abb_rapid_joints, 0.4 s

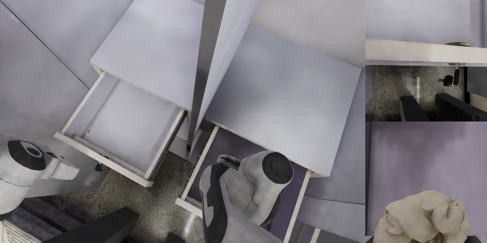R joints 1 37 -2 -118 3 155 39, 581 -227 19, 0 0 -100, 5 -100 0, 59. L joints 1 20 17 -152 -68 155 127, 331 334 18, 7 -30 -95, 0 -95 30, 77. Camera 460 -56 758, 25 13 -96, 46 -89 0
T_ROB_R: MoveAbsJ [0.9,36.6,-2.4,-118.0,2.5,154.7,39.2], vmax, fine, tool0;
T_ROB_R: g_MoveTo 58.5;
T_ROB_L: MoveAbsJ [0.6,19.6,17.1,-152.2,-67.6,154.8,126.7], vmax, fine, tool0;
T_ROB_L: g_MoveTo 76.8;

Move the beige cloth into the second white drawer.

T_ROB_R: MoveAbsJ [-2.0,43.4,-2.3,-112.6,3.8,155.7,38.0], vmax, fine, tool0;
T_ROB_R: g_MoveTo 17.5;
T_ROB_L: g_MoveTo 77.3;
